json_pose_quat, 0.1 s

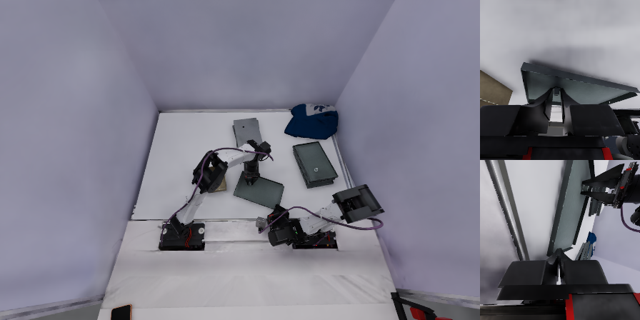R 109 -145 22, 77 37 -52, 55 4 84, 0. L 245 -19 21, -5 4 -100, -2 -100 -4, 18. Camera -167 40 969, 50 -1 -87, -1 -100 0
{"right": {"position": [0.109, -0.145, 0.022], "rotation": [0.216, 0.538, 0.686, 0.440], "gripper": 0.000}, "left": {"position": [0.245, -0.019, 0.021], "rotation": [0.018, -0.999, 0.008, 0.028], "gripper": 0.018}}

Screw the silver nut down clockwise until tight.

{"right": {"position": [0.108, -0.146, 0.020], "rotation": [0.215, 0.538, 0.691, 0.431]}, "left": {"position": [0.246, -0.020, 0.022], "rotation": [0.018, -0.990, 0.141, 0.017], "gripper": 0.000}}
